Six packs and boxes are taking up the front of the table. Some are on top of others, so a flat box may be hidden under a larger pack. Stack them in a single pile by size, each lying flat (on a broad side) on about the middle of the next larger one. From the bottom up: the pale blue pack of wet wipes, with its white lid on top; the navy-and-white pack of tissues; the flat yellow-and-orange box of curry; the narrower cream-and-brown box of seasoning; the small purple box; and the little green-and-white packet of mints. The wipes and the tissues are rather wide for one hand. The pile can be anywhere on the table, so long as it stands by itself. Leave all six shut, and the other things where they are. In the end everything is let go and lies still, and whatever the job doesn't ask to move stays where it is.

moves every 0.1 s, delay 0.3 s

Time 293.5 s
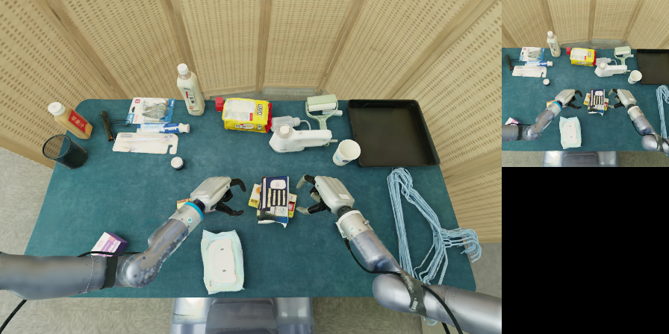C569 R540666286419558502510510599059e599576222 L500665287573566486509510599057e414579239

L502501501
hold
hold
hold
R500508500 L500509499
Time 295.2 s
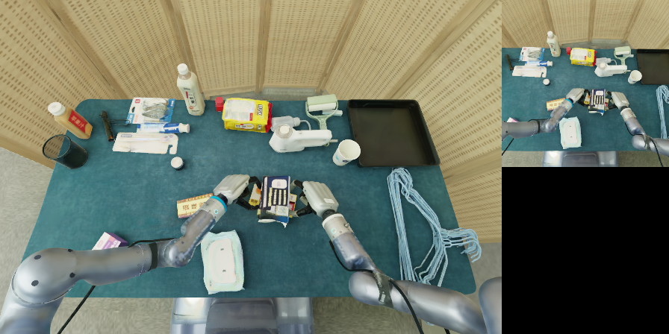C569 R535679287420560504512510599059e594588223 L508680290573568487509510599057e427591239

R490467498 L507467496
R491476499 L507477496
R491490499 L507491496
R490497498 L507498495
R490497498 L507498495
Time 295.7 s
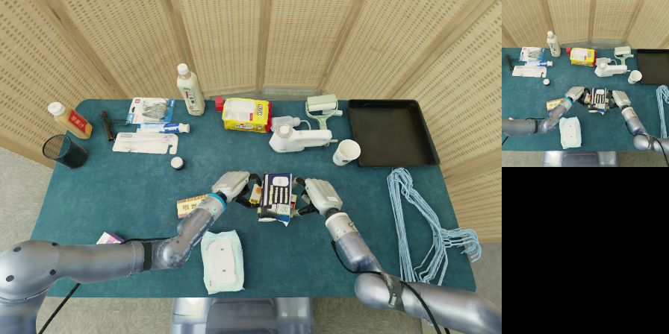C569 R535670286420560504512510599058e595582224 L508670290572568487509510599057e425585241

R490497498 L507498495
R490497498 L507498495
R490497498 L507498495
R490497498 L507498495
R479493486500496502500 L496494481499500499500
R468489475500493502500 L485490468499497499500
R456486462499490502500 L472488453499494498500
R449485454499489502500 L465487445500492498500
R445488450499489503500 L462490442500492499500
R444490450500489503500 L461492443500492498500
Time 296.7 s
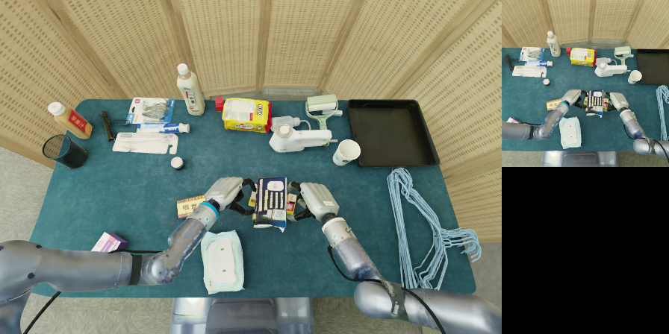C569 R527667278421561498505510599058e594582225 L500667279573568491502510599057e418585239

R444492450500488503500 L462494443500491498500
R445493449499488503500 L463495442499491498500
R450497454499490503500 L468499449499492498500
R455502459499492503500 L473504456500494498500
R471506475499495503500 L489507475500497497500
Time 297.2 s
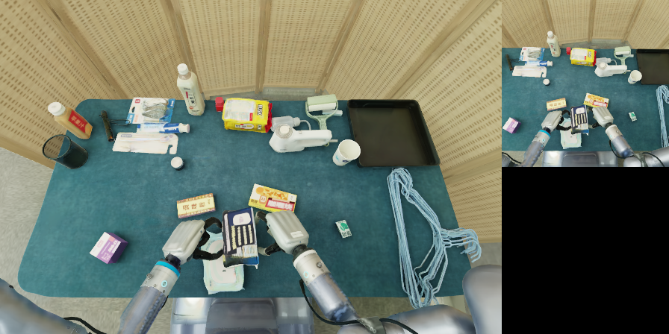C569 R504665254423561484487510599058e587590227 L477665250573568504485510598057e403593226

R485508489500497503500 L502508491
R491503495500498503500 L508503498
R492499493499497502500 L509499497
R492497494499497502500 L509497497
R492497494499498502500 L509497497
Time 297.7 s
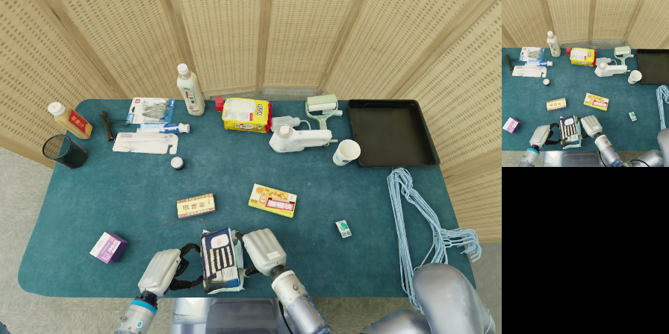C569 R494669245423561480482510598058e580599227 L468670240572568510478510597057e397601214

R492497494500498502500 L509497497
R492496494500498502500 L509497497
R492496494499498502500 L509496497
R492497494499498502500 L509496497
R492496494499498502500 L509497497
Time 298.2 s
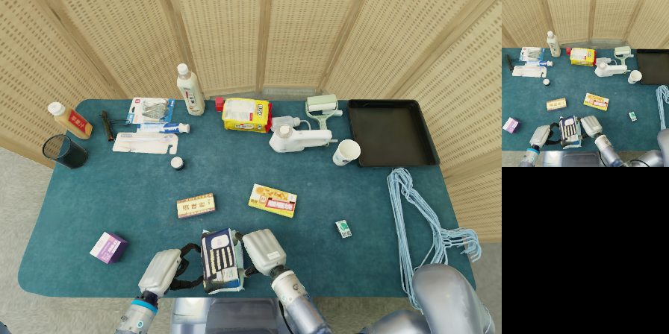C569 R495669245423561480482510598058e580599227 L468670240572568509478510597057e397600214

R497498497499498502500 L503498498
R503500501499498502500 L497500499
R511496502 L489496498
R519493503 L482491496
R519485512501502497500 L482483497
R516479520501505495500 L485476498
R521492539503512489536 L469478499
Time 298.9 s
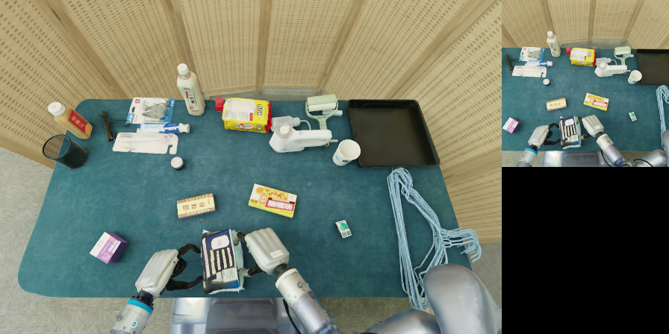C569 R497667246422558477480511597058e583596228 L466668239575566508480511597057e394596214

R529512552504518483536 L452484499
R531522556504519484518 L444493497
R529524555503517486505 L446498496
R530525554503516485500 L460501496
R528524552503515486500 L475501496
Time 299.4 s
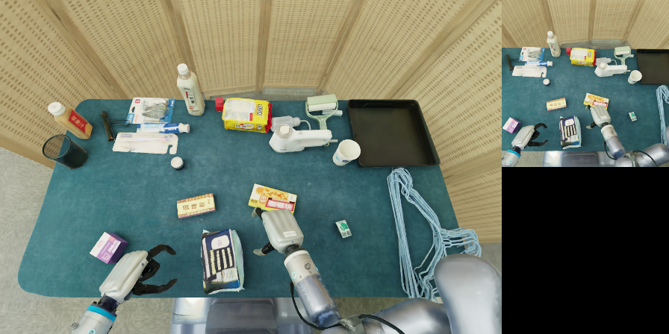C569 R510668266434575497504508600087e579591232 L447658239576565509479511597057e386579213

R519517536502511491500 L489500497
R511511522501507494500 L495500498
R503506509500503497500 L500500499
R500502502
hold
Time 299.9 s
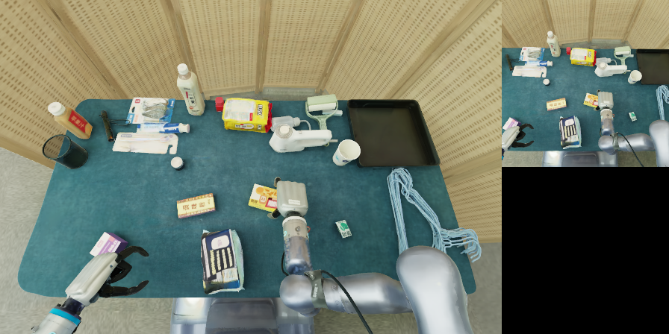C569 R523678288452586513527500596087e569594235 L435659238575566508480511597057e383570210

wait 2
R500511500
R500522500
R500523498
R500518498
R500509500500499500461
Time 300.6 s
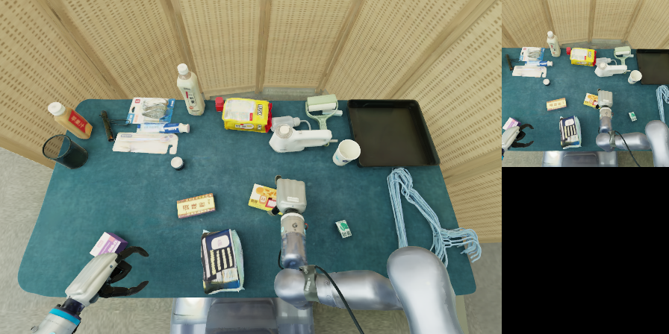C569 R523682289452586514528500596088e566597234 L435659238575566508480511597057e383570210

R501503500500499500461
R501500500500500500484
R502500500500500499490
R502500500500500499490
R502500500500500500490
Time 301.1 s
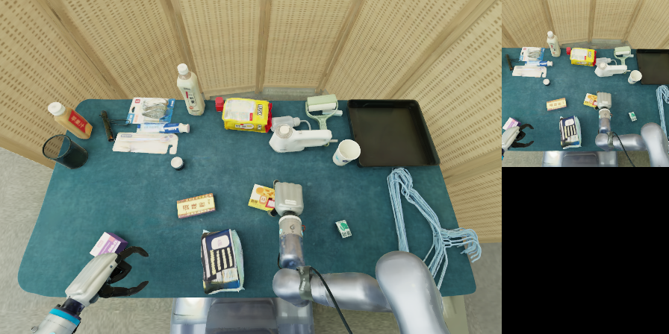C569 R522687288452586513527500596067e565599233 L435659238575566508480511597057e383570210

R501493500
R501486500
R500473502
R499464503
R499475503
R499491502
hold
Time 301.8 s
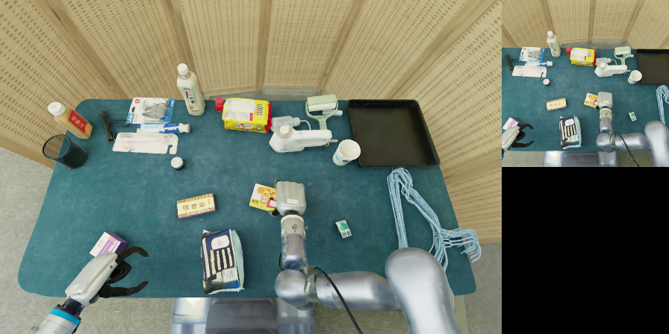C569 R523678288452587512527501596067e567596235 L435659238575566508480511597057e383570210

R499498501
R499498501
R499498501
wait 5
R496492497501493500490
R493485493500486500490
R490474487500476499490
R487466482500469499490
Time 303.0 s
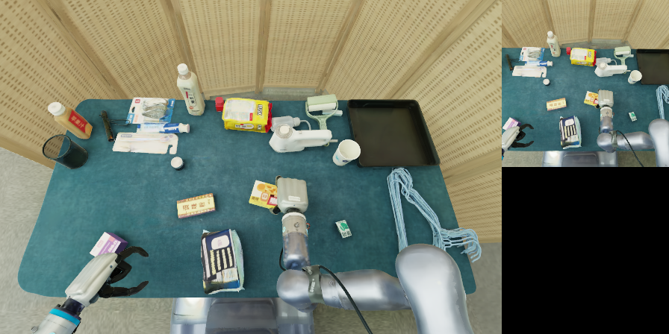C569 R522674288451586512523500597067e571589236 L435659238575566508480511597057e383570210

R484464480500465500490
R484466478500465499490
R483473476500465499490
R481479475499465499490
R480487474500465498490
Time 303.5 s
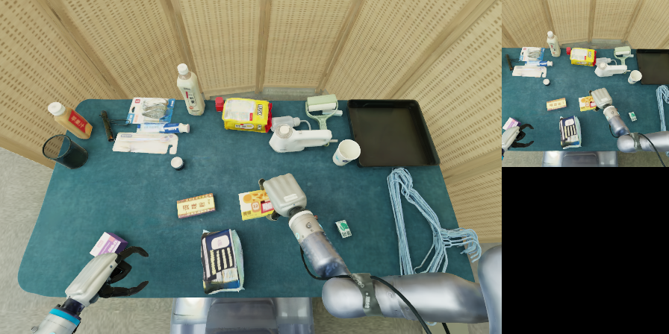C569 R513657279452586485469499595067e584572234 L435659238575566508480511597057e383570210

R478491474501465498490
R475499472500467499490
R487502484500480499490
R482502480498478501490
R472504472498470501490
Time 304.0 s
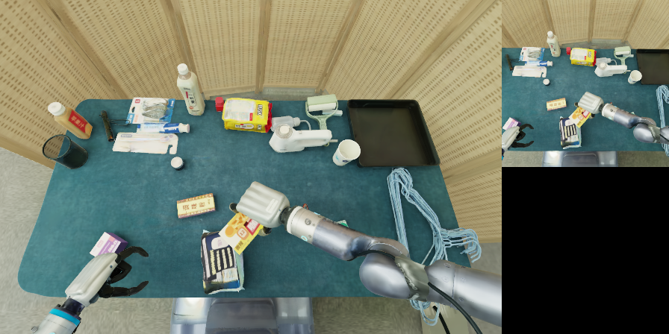C569 R501650265472588461419500558067e593572227 L435659238575566508480511597057e383570210

R463504461495467503490
R467504465496466502490
R472505470496466501490
R475508473496476500490
R477511474497486500490
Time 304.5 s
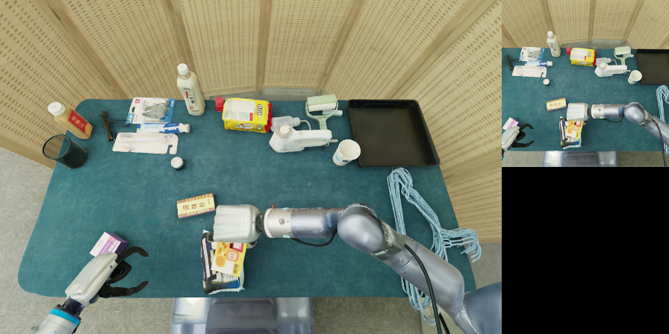C569 R489653253496588453400500508067e584594227 L435659238575566508480511597057e383570210

R487513484498494500490
R496513493
R500508498
R499503497
R499501496
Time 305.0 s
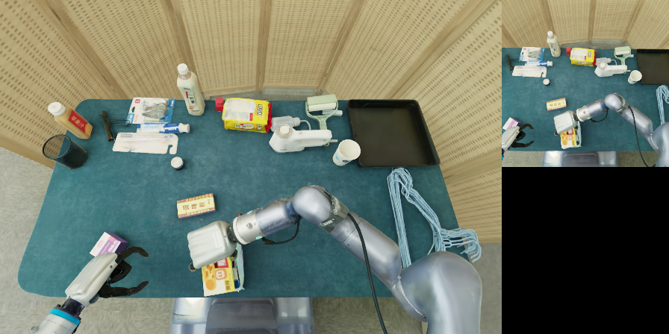C569 R481659245508587452401500484067e568596234 L435659238575566508480511597057e383570210

R499500496
R499500497
R500501497
R500501498
hold
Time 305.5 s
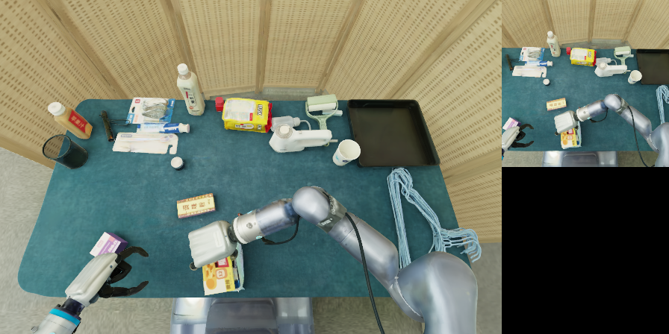C569 R481659244508587451401500484067e568597234 L435659238575566508480511597057e383570210

hold
hold
R500499499500500500532 L504504508500500504527
R500499500500500500532 L508507516500500507527
R500498501500500500516 L517512533499500511514
R500498501500500500505 L522518544499500517500
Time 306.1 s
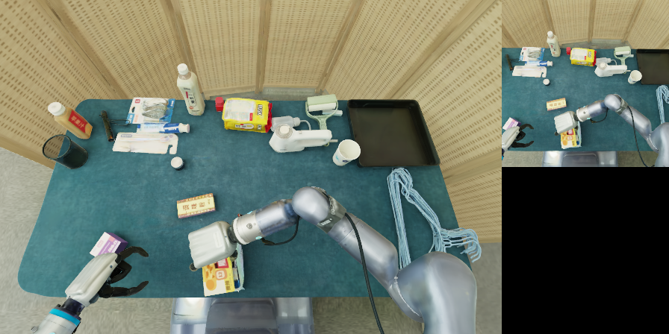C569 R480659244508587451401500484073e568597234 L434660238572569508480510597065e385571213

R504483502 L528519549499500518500
R508469503 L527520550498499518500
R527471509505510498483 L526520550498499518500
R546480513509520496483 L527521550499499519500
R560497516511523494492 L526520545499499518500
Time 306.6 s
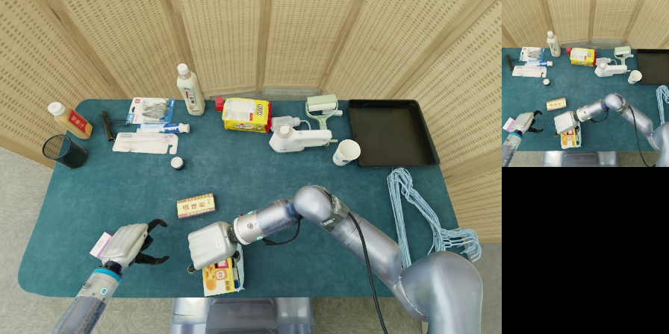C569 R481655243509586450401500484088e571595233 L443668257551586506479506598077e396574227

R562505515511523495500 L526518542498500516500
R563509514510523494500 L518513527498500510500
R562508514509524494500 L512507514499499505500
R561508514509523495500 L504504505
R562509514509523495500 L504500502
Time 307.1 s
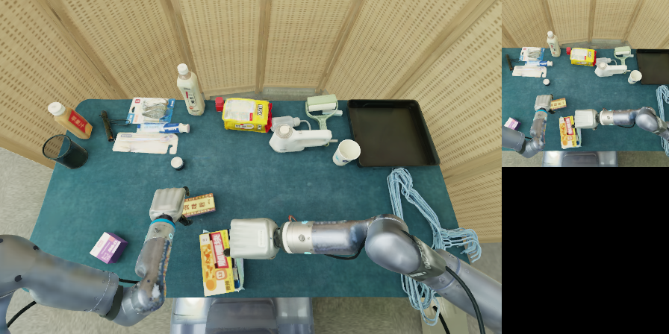C569 R509650250498592461403508524077e600582217 L456678283519598504478500598077e423577243

R561511513509524494500
R561512513510524494500
R559516513510521494500e498461503
R558522512508523494500e499488502
R554528510507524496500
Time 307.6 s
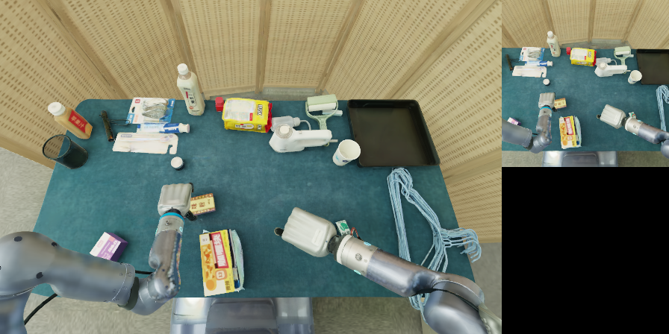C569 R540656257493597479423509563077e613570200 L456679284517599504477500597077e428578244

R550533509507523497500
R547535509506522497500
R546535509506521497500
R533526507505515497500
R520517504504510498500
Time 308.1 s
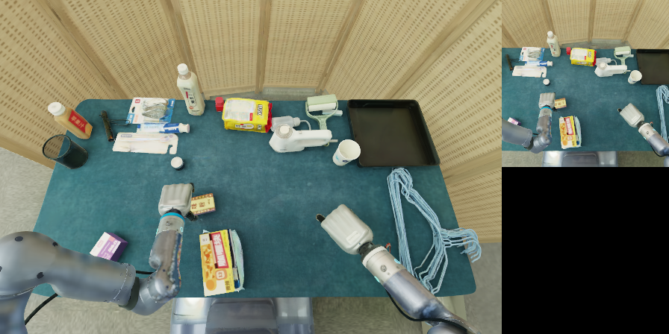C569 R568671264498600495454504589077e613571198 L457679284517598504477500597077e428578244

R508507503502505500500
R503501501
hold
hold
hold
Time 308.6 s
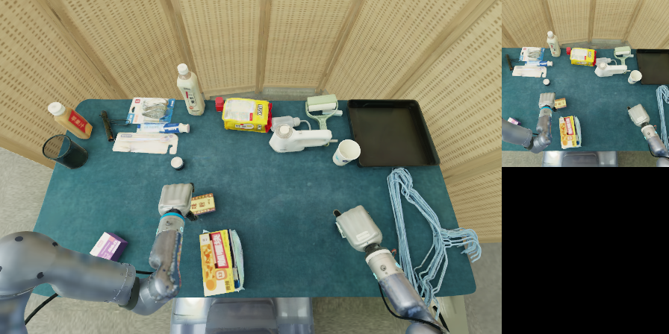C569 R578679265500600500469500595077e612582194 L457679284517598504477500597077e428579244

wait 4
L500511501
L500522501
L500523498
L500517497
L500509499500501500460
L500504498500501500460
L499501499500500500477
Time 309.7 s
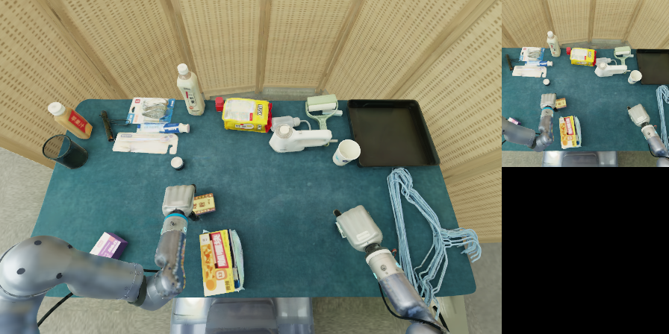C569 R578679266500600500469500595077e613582194 L457686284517599504477500597077e429584243

L499501499499500500488
L499501499499500500488
L499501499500500500488
L499494499
L499486499
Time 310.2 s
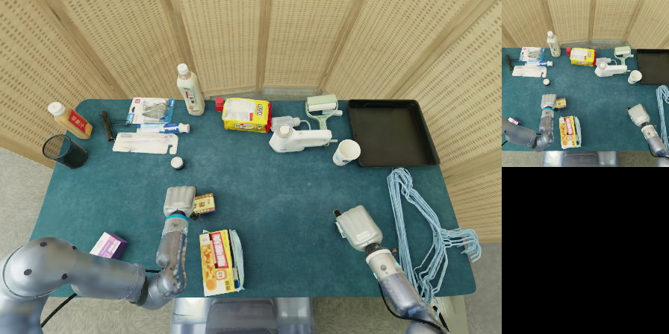C569 R578679266500600500469500595077e613582194 L457687284517599504478500597051e429584243

L499473502
L501464503
L500476504
L500492503
hold
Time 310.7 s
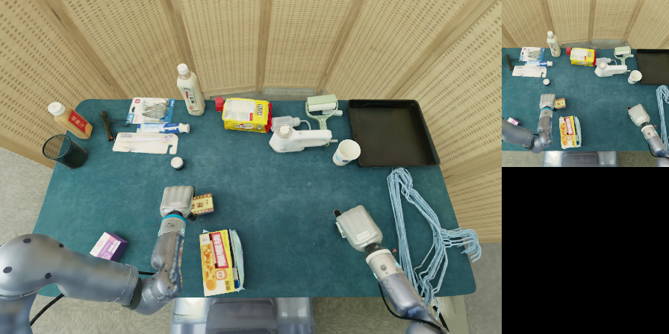C569 R578679266500600500469500595077e613582194 L457678283517599503478500597051e427579244

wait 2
L503487497500508500490
L505474493500515500490
L506455490501526500490
L508443484500534500490
L509440483500537500490
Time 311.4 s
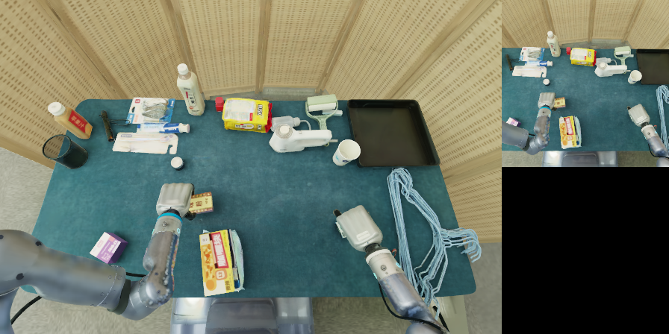C569 R578679266500600500469500595077e613582194 L458671282517599502488500599051e422567242

L510443480500538500490
L512458473500538500490
L514472467501538501490
L517493459501539502490
L518507457502539503490
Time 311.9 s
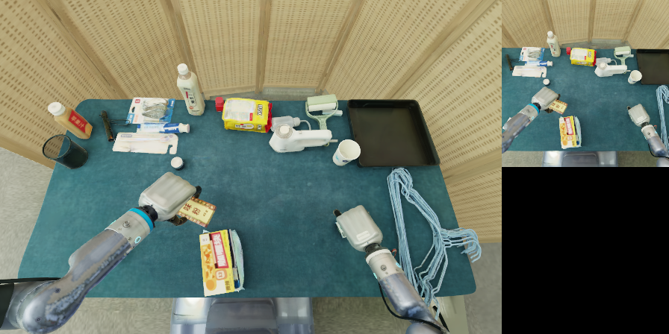C569 R578679266500600500469500595077e613582194 L465643272517598491551499586051e406541230

L520519453502541503490
L523526449504548503490
L524532445502544503490e529512534
L520533447501535503490e520521527
L509523475501515501490
